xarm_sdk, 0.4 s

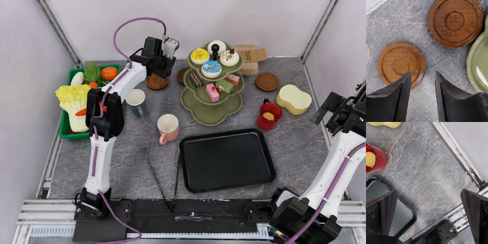R 206 -455 253, 54 -38 -75, -58 -81 -1, 92. L 574 100 107, 65 -30 -70, -51 -85 -11, 33. Camera -167 -26 940, 50 5 -86, 2 -100 -5
right.set_servo_cartesian([206.2, -455.0, 253.1, -179.4, -41.2, -36.2])
right.set_gripper_position(844)
left.set_servo_cartesian([574.5, 99.6, 107.4, -171.0, -45.0, -37.6])
left.set_gripper_position(299)

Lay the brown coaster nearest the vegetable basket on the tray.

right.set_gripper_position(849)
left.set_servo_cartesian([594.8, 101.6, 97.1, -169.8, -44.1, -33.6])
left.set_gripper_position(295)
